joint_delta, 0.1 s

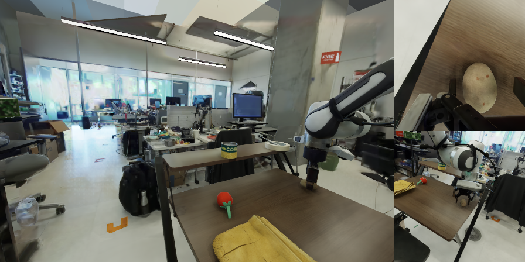R joints -18 64 3 -74 -3 137 -44, 691 -191 19, -3 2 -100, -50 87 3, 72. Camera 361 478 340, 90 -39 -18, -40 -92 3

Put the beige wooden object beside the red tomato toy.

R507505493501492517504496
